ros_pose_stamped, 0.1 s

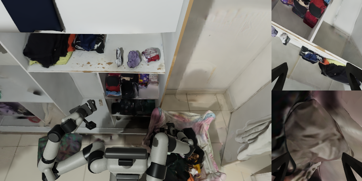R 364 -342 -584, 28 16 -95, 96 2 29, 83. L 279 240 91, 80 -4 -60, -27 86 -43, 89. Camera -137 -41 920, 53 1 -85, 2 -100 0
right_pose: {position: {x: 0.3643, y: -0.3425, z: -0.5839}, orientation: {x: 0.681, y: 0.713, z: 0.158, w: 0.046}}
right_gripper: {position: 0.0832}
left_pose: {position: {x: 0.2787, y: 0.2401, z: 0.0911}, orientation: {x: -0.225, y: 0.865, z: -0.136, w: 0.428}}
left_gripper: {position: 0.0893}

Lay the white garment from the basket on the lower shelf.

right_pose: {position: {x: 0.3688, y: -0.3307, z: -0.6045}, orientation: {x: 0.680, y: 0.714, z: 0.160, w: 0.040}}
right_gripper: {position: 0.0850}
